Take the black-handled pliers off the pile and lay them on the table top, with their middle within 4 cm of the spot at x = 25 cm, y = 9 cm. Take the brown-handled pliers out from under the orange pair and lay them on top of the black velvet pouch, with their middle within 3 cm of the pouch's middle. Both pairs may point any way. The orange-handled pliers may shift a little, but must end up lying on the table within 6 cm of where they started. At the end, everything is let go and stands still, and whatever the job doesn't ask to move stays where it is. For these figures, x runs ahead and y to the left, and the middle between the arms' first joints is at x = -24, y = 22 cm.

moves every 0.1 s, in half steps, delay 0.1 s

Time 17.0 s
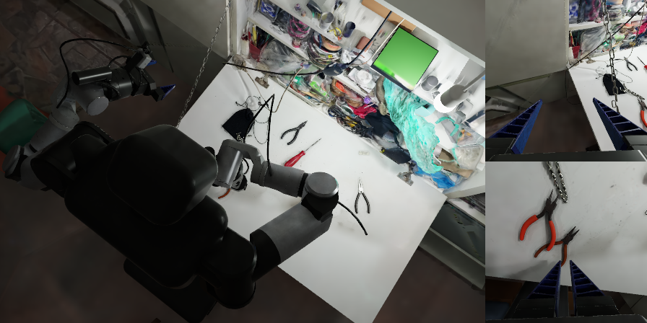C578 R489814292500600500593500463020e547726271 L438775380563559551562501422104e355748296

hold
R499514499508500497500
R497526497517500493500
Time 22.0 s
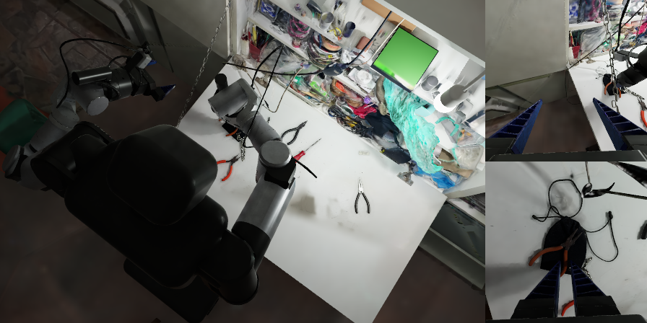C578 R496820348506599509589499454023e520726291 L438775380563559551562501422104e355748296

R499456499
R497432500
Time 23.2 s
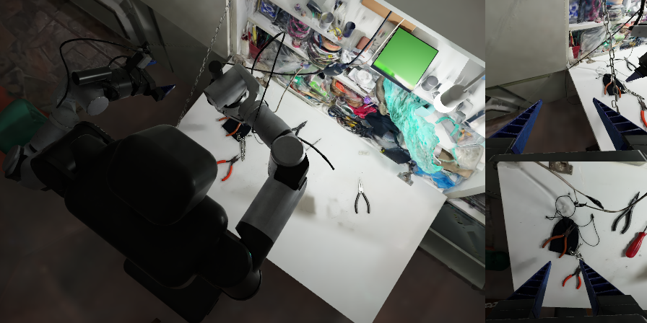C578 R495798347506599509589498454058e526713292 L438775380563559551562501422104e355748296

hold
hold
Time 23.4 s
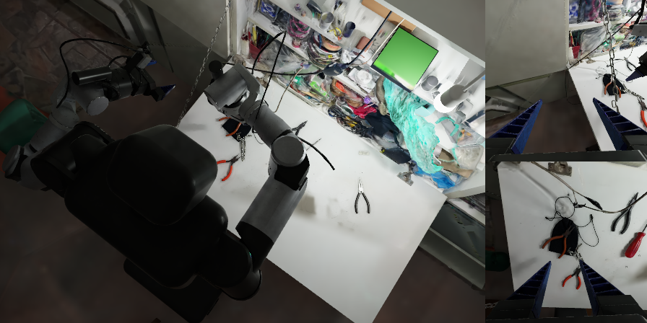C578 R495798347506599509589499454058e527713292 L438775380563559551562501422104e355748296

hold
hold
hold
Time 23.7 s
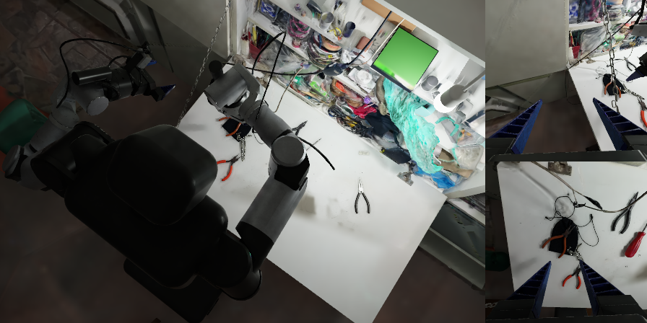C578 R495798347506599509589498454058e527713292 L438775380563559551562501422104e355748296

hold
hold
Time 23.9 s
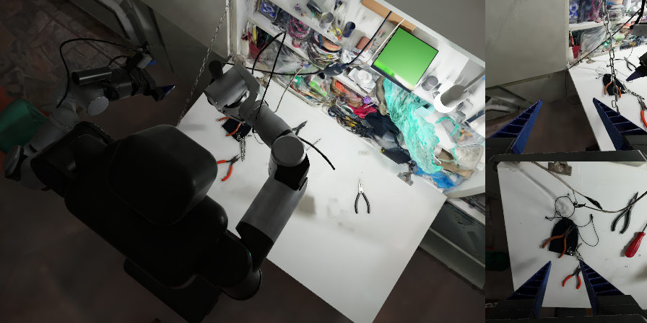C578 R495798347506599509589498454058e527713292 L438775380563559551562501422104e355748296

hold
hold
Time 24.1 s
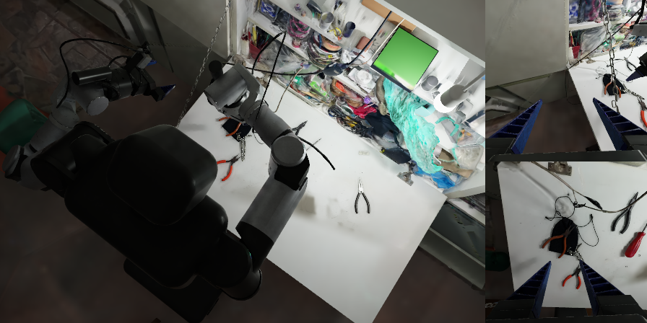C578 R495798347506599509589498454058e527713292 L438775380563559551562501422104e355748296

hold
hold
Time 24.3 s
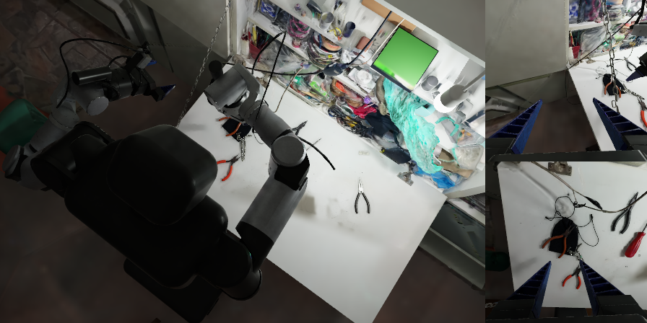C578 R495798347506599509589498454058e527713292 L438775380563559551562501422104e355748296

hold
hold
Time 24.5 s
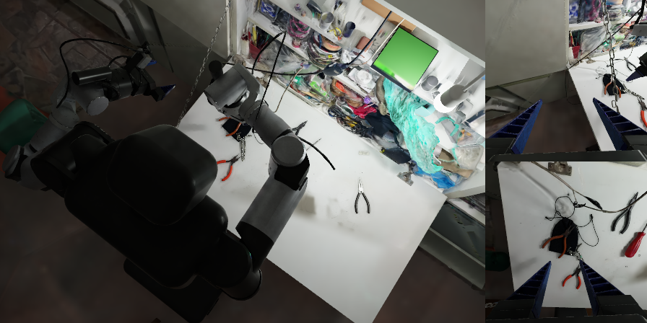C578 R495798347506599509589499454058e527713292 L438775380563559551562501422104e355748296

hold
hold
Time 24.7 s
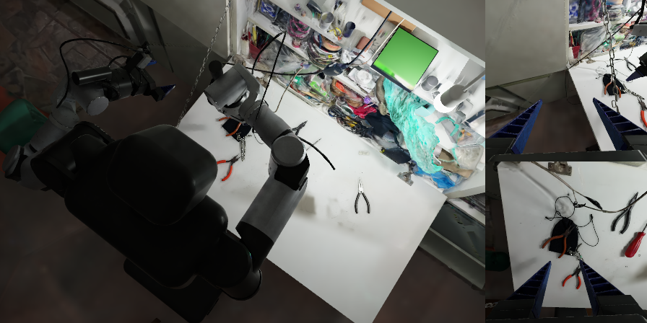C578 R495798347506599509589499454058e527713292 L438775380563559551562501422104e355748296

done
